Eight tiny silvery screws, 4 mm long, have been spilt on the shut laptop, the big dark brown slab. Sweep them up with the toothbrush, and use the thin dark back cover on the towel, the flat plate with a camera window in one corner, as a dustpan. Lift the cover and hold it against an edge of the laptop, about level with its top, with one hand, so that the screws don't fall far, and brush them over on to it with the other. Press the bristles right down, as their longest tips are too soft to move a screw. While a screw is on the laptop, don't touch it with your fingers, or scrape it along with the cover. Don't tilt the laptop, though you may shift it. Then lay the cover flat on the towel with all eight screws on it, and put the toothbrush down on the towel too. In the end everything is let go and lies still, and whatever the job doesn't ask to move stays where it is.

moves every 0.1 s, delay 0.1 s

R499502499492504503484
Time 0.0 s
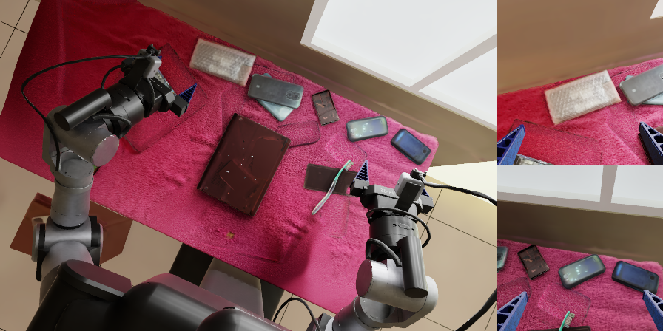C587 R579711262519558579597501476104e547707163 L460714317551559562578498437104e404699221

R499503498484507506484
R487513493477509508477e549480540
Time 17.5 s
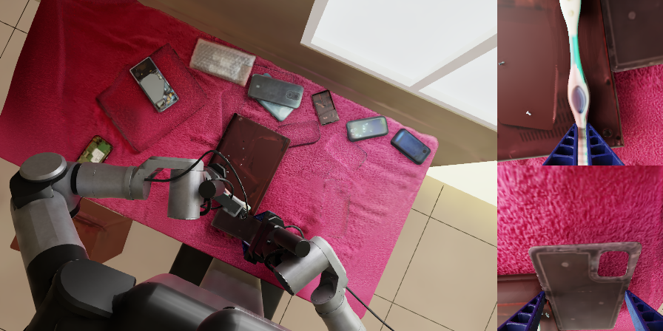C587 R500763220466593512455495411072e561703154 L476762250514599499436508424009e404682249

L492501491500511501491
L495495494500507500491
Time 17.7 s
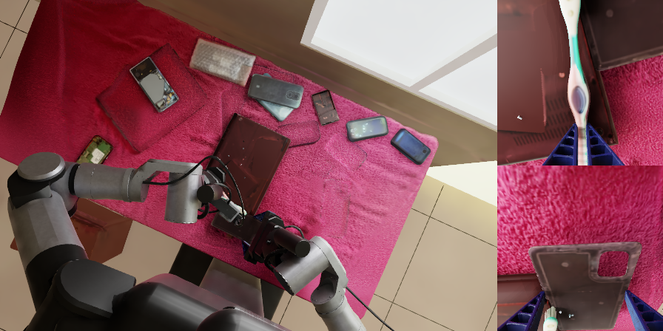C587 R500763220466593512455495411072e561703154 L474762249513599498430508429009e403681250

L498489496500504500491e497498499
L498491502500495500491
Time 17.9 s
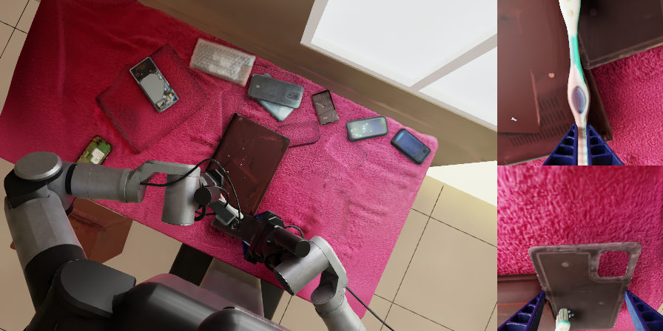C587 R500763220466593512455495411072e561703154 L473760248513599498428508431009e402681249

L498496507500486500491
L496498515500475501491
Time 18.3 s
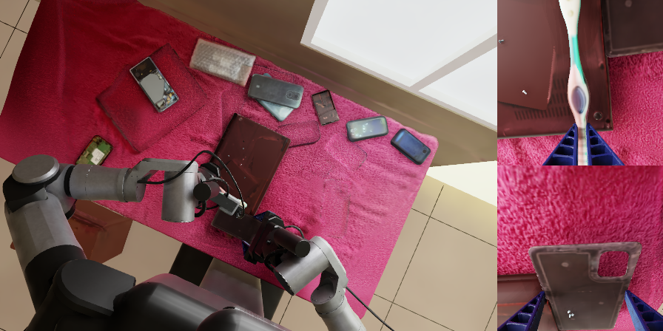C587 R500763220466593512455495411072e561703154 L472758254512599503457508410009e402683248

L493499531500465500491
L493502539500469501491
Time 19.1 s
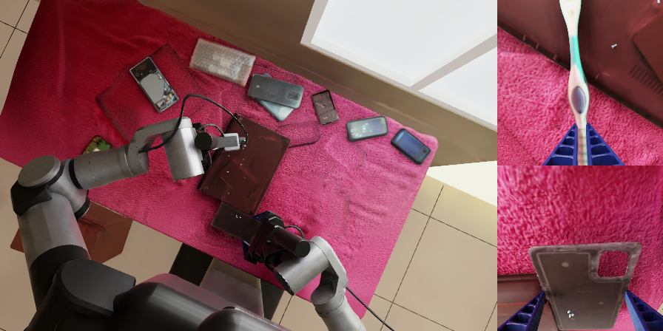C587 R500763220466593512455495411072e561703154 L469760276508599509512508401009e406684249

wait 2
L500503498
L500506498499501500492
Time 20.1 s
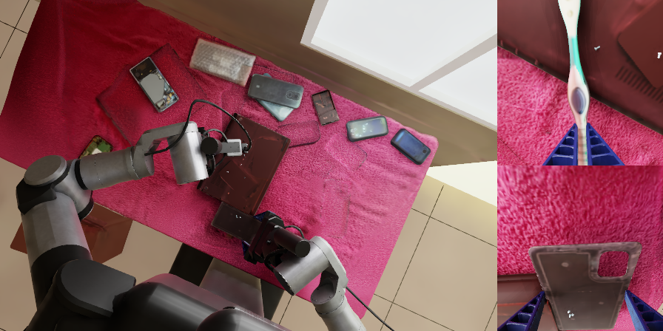C587 R500763220466593512455495411072e561703154 L470762271505600507504507400009e407686248

L503500484499507501491
L502500484500507501491
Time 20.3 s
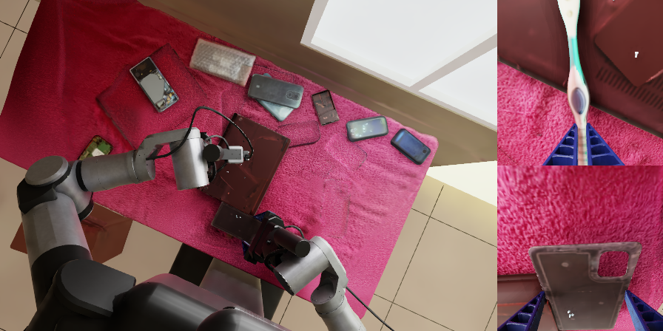C587 R500763220466593512455495411072e561703154 L470762268505600507500507400009e407686248

L502500483500507501491e500497504
L501500483500507502491e501496505
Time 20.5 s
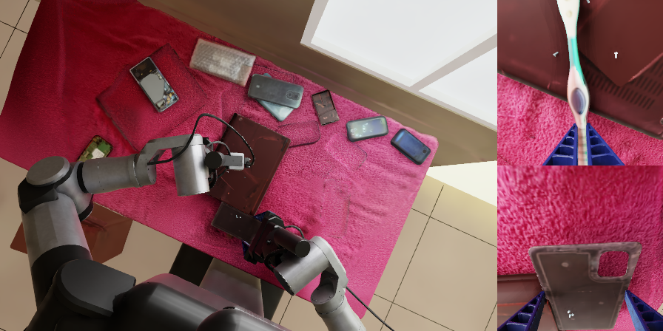C587 R500763220466593512455495411072e561703154 L470762265504600507495507400009e408686249

L501499484500508502491
L501499484500508501491
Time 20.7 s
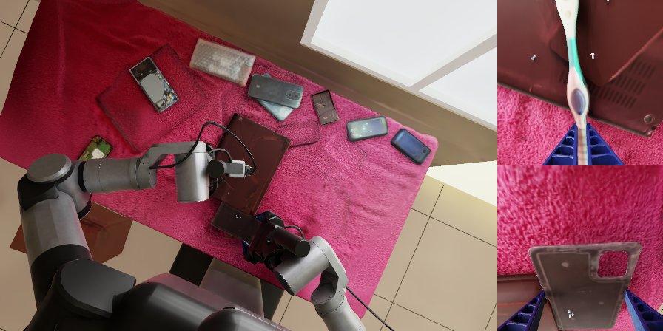C587 R500763220466593512455495411072e561703154 L470762262503600506490507401009e408685249

L501500484500507501491
L500500483501507501491
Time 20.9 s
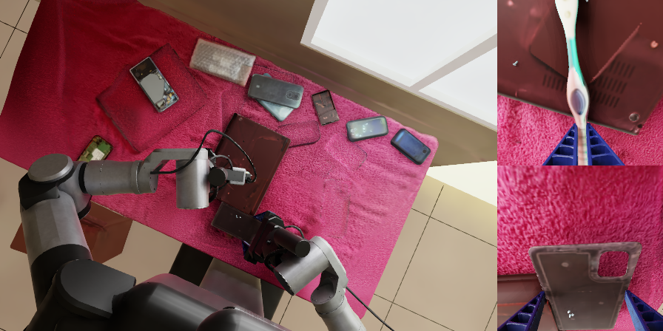C587 R500763220466593512455495411072e561703154 L470762258502600507483507402009e408686249

L499500482500507501491
L498500482500507502491e501496505
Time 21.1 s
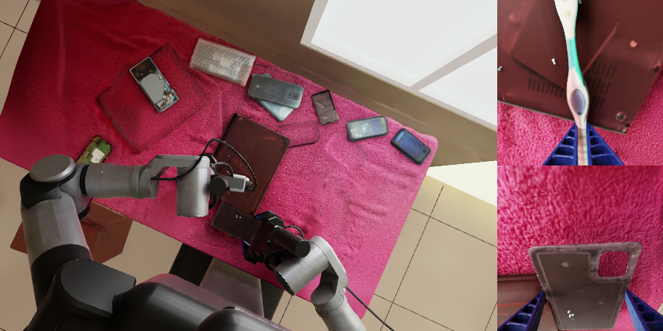C587 R500763220466593512455495411072e561703154 L470762254502600507479507403009e408686249

L498500484500507502491e502495507
L498499485500508501491
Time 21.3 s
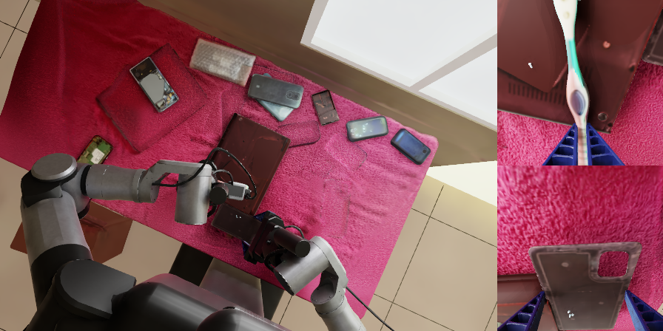C587 R500763220466593512455495411072e561703154 L470762252501600507475507403009e408685249

L498499485501508501491
L497500485501508501491
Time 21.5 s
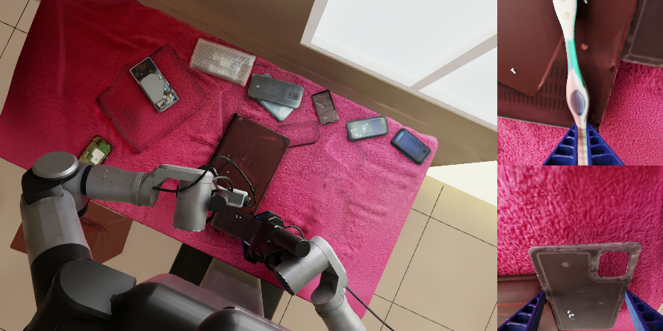C587 R500763220466593512455495411072e561703154 L469762249500600508470507405009e408685250

L498500484500508501491
L497500485500509502491e503496507
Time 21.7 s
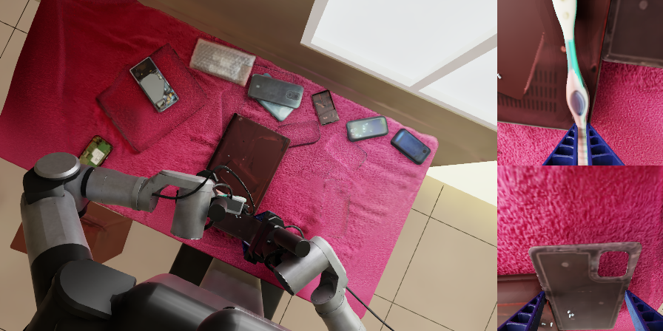C587 R500763220466593512455495411072e561703154 L469762246500600508464507407009e409685250

L497500485500509501491e503494508
L496501486500509500491
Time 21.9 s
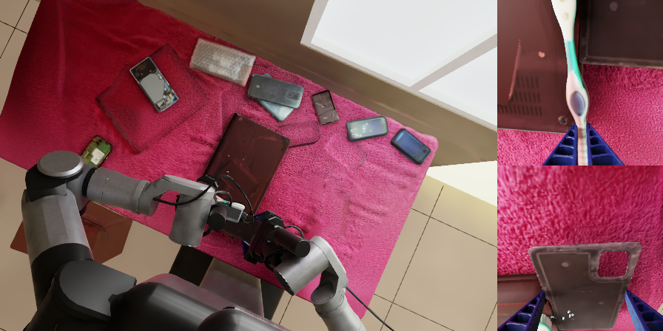C587 R500763220466593512455495411072e561703154 L468762243500600508458507410009e409684251

L497495491500506500491
L498489495
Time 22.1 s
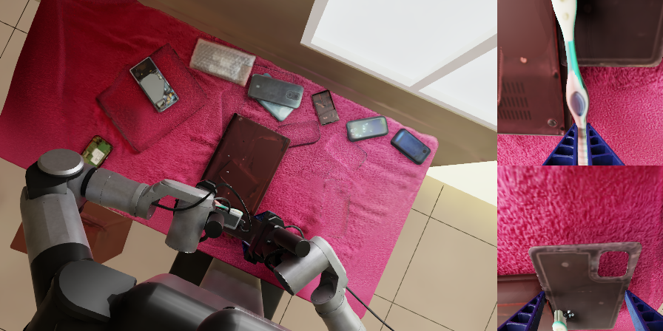C587 R500763220466593512455495411072e561703154 L467761240500600508453507412009e409684251

L495491509501493500491
L492495522501485500491e493485509
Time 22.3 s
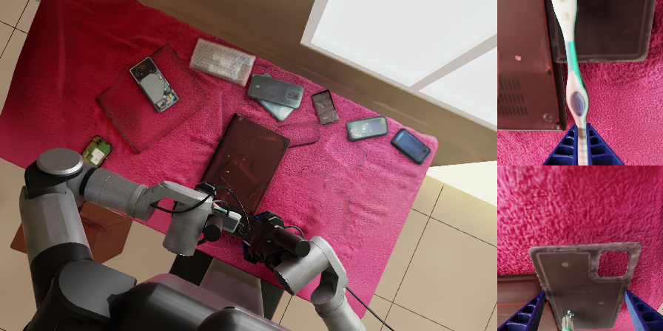C587 R500763220466593512455495411072e561703154 L467759242500600508457507410009e408682252

L486498540501477501491e489479511
L483498556501472501491
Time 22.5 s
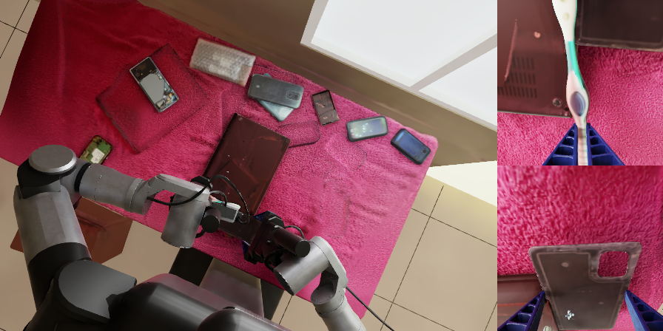C587 R500763220466593512455495411072e561703154 L464759248498600508472507404009e406679254

L486501561501478500491
L491503560502487500491
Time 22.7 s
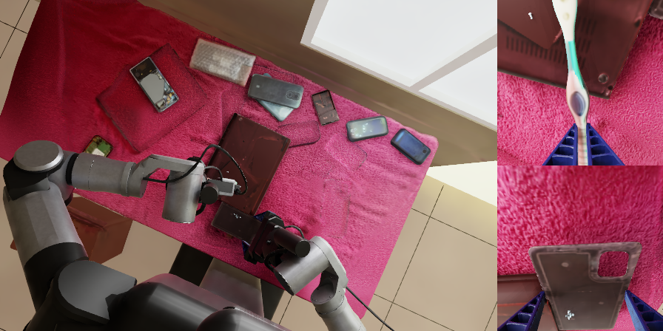C587 R500763220466593512455495411072e561703154 L461759261496600507489507401009e404675255

L495503543501493500491
L497502528501496500491
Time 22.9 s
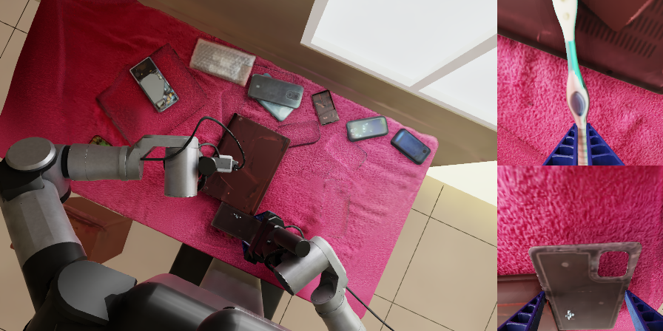C587 R500763220466593512455495411072e561703154 L460760271496600508494508400009e404673257

L499501512
L500500504
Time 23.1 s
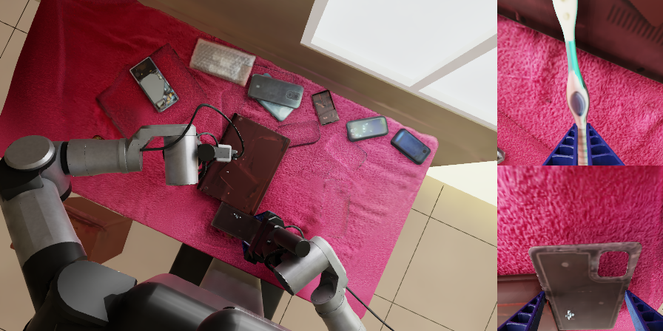C587 R500763220466593512455495411072e561703154 L459760274495600508495508400009e404673257

hold
hold
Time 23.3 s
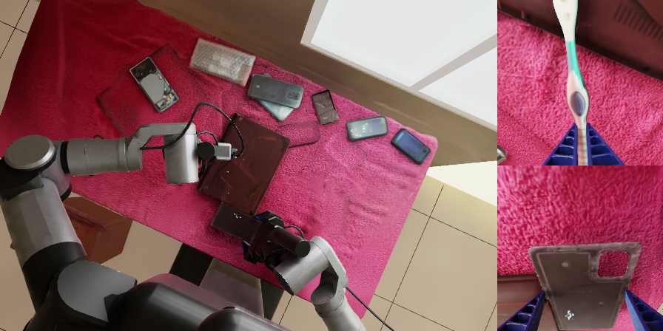C587 R500763220466593512455495411072e561703154 L459760274495600508496508400009e405673257

L501502501499499500491
L501505501
L501506501500499501491
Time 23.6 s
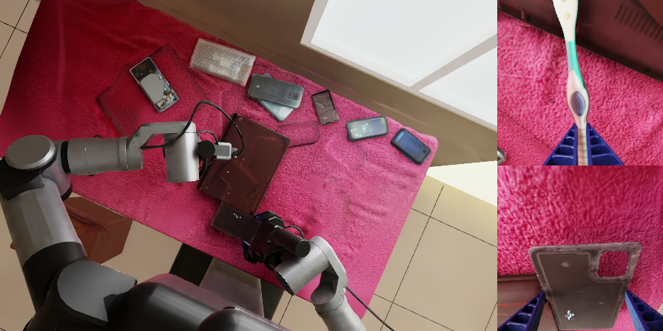C587 R500763220466593512455495411072e561703154 L460761274495600507496507400009e405674257

L500506500500499503491
L500503491500500503491
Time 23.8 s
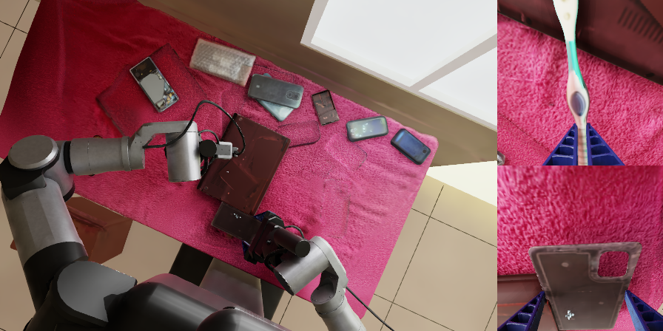C587 R500763220466593512455495411072e561703154 L460762274493600507497507400009e406674257

L501501483500502502491
L502501476499503501491
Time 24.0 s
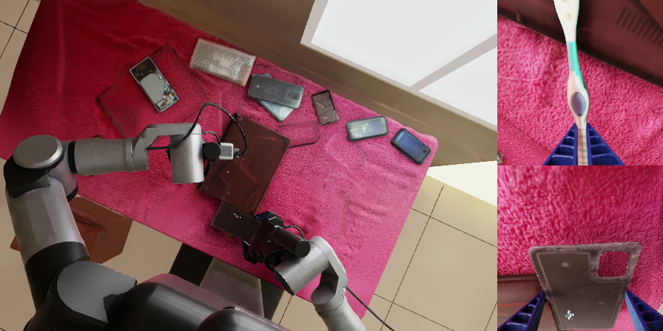C587 R500763220466593512455495411072e561703154 L460762271492599508496508400009e407675257

L501500476500502502491
L501500477
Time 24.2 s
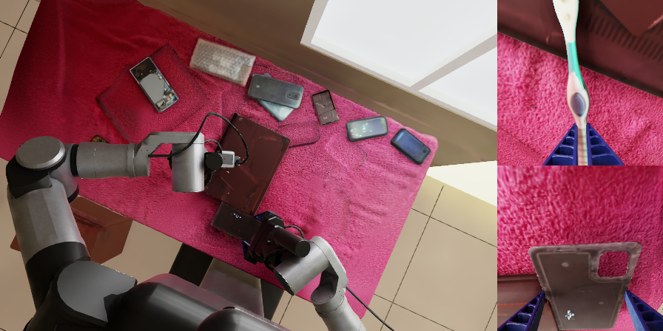C587 R500763220466593512455495411072e561703154 L460762267491599508495508400009e407677256

L502501476499502501491
L500501477499503502491
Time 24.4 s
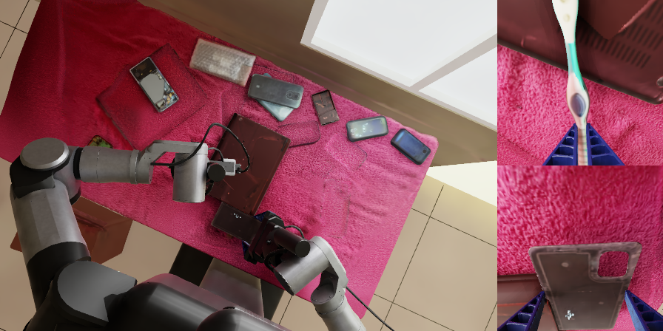C587 R500763220466593512455495411072e561703154 L461762262490599508494507400009e408678256

L500500477500503502491
L501500477
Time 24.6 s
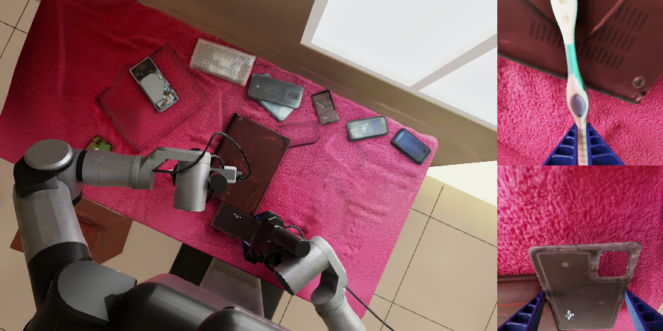C587 R500763220466593512455495411072e561703154 L461762257489599508492508401009e409680255

L501500476499502501491e507501503
L500500477499502502491e509499505
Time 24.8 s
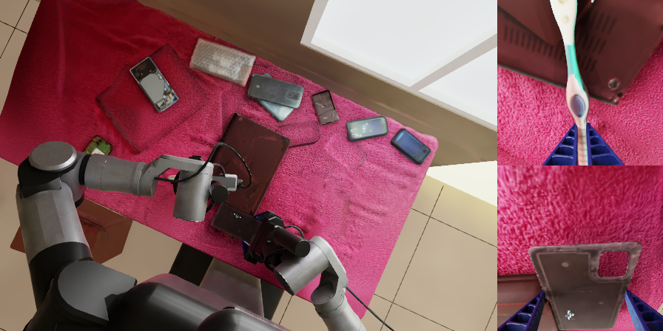C587 R500763220466593512455495411072e561703154 L461762253488599508491507401009e410680255

L500500479500503502491
L501500479500504502491
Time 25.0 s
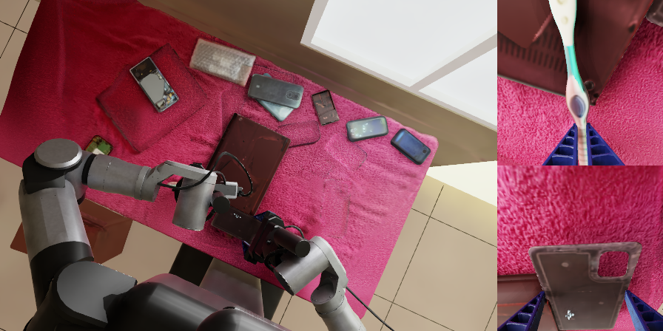C587 R500763220466593512455495411072e561703154 L461762248486599508489507401009e412681256

L501500479500505502491
L500500481500506501491e511499506
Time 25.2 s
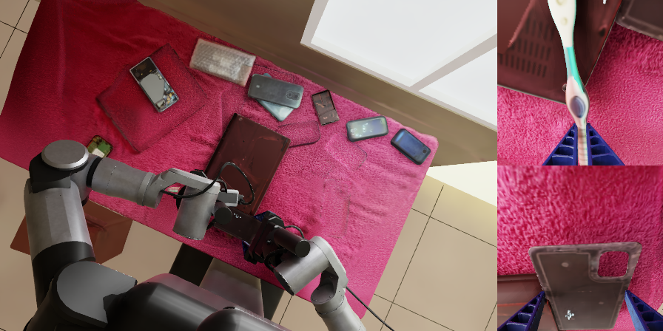C587 R500763220466593512455495411072e561703154 L461762245486599509486507401009e413681256

L500500482500507501491e512496509
L499499484500508501491
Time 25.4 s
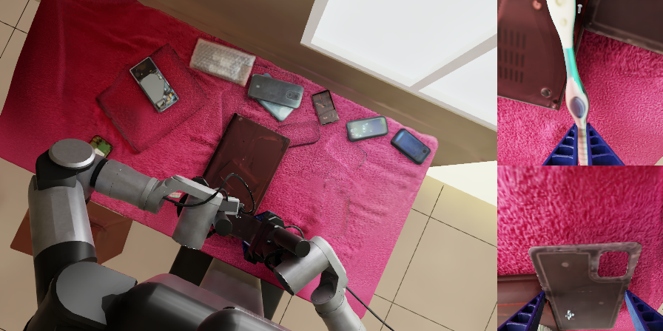C587 R500763220466593512455495411072e561703154 L461762241485598510481507402009e415682257

L500500483500508501491
L500495489500504500491
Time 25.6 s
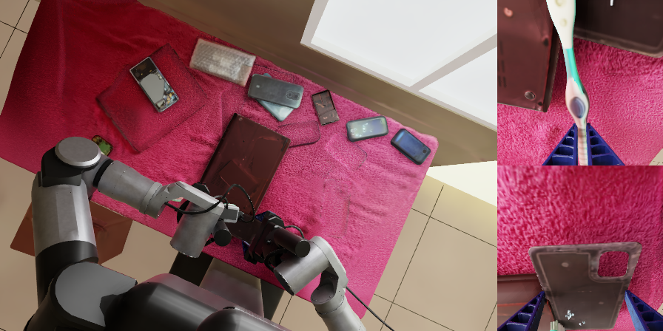C587 R500763220466593512455495411072e561703154 L461762238485598510476507403009e417682257

L501490493e509490511
L494492501500501500491e504482515
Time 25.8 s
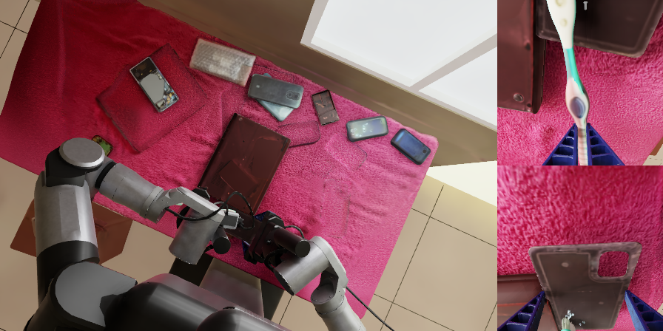C587 R500763220466593512455495411072e561703154 L461760236486598510476506403009e418680258

L489496506501504500491
L477497510501504501491
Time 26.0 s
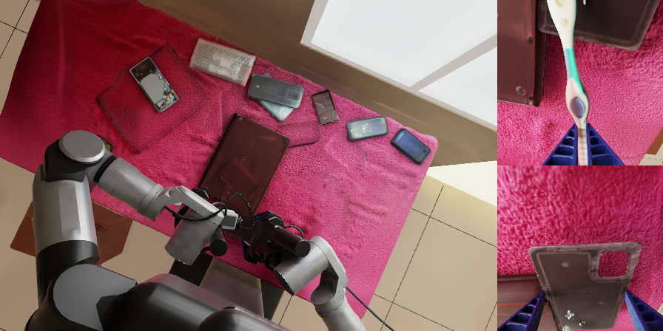C587 R500763220466593512455495411072e561703154 L458759238486598511472507404009e416676261

L470496513500505500491
L474497510500504500491
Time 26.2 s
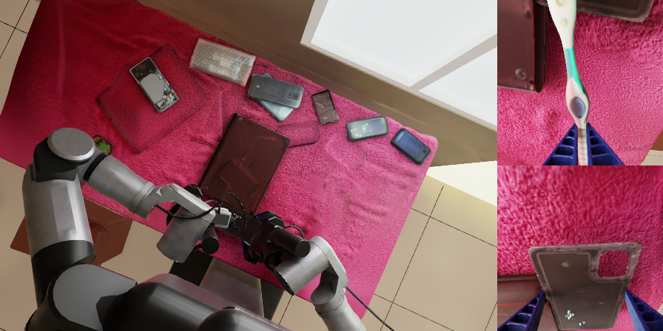C587 R500763220466593512455495411072e561703154 L453758241486598512470507405009e412673261

L483498505e486482503
L492499502e496489503
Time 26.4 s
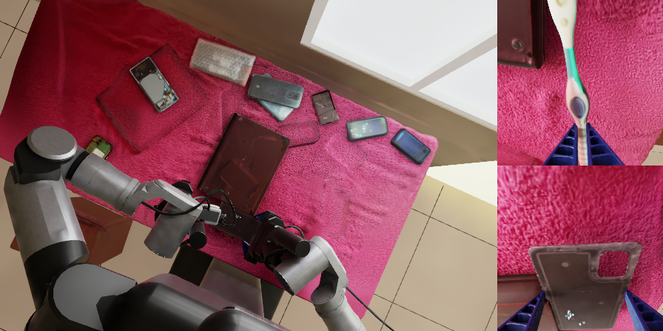C587 R500763220466593512455495411072e561703154 L449758242487598512468507405009e408669261

L497499502
hold
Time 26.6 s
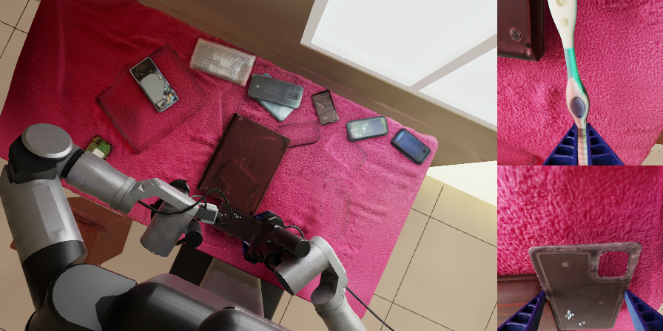C587 R500763220466593512455495411072e561703154 L449758242487598512468507405009e407668262

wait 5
R500500498 L495503501499502500491
R499500497 L490506503499504501491
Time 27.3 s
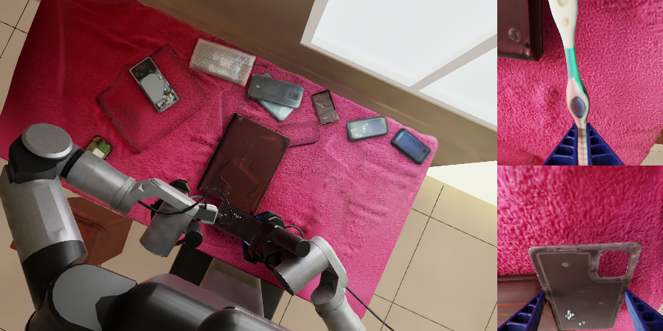C587 R500763220466593512455495411072e561703154 L448758242487599511467506406009e407667262

R498501495501500500490 L484515505499506501491
R498502492 L482522505499507501491
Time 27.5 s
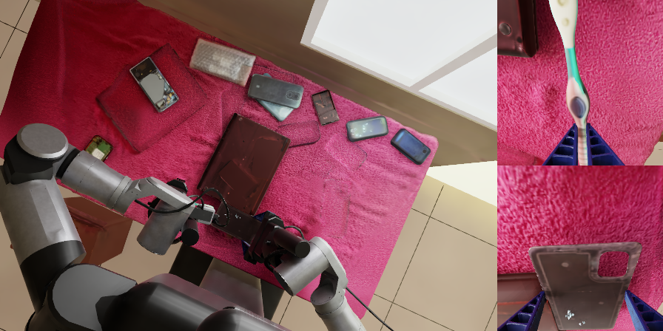C587 R500763220466593514455496411072e561703153 L446761243488599511462506408009e405666261

R498505490501500500490 L485522503499503502491
R498507490 L494520501
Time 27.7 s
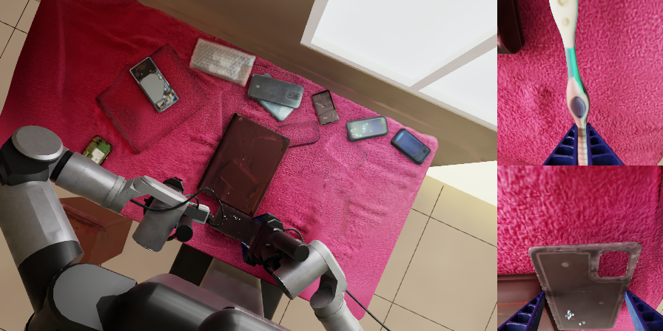C587 R499763219466593515454497411072e561703151 L442765244486598511460504409009e403667260

R498511489501500501490 L499514501
R499513491502500501490 L499508500
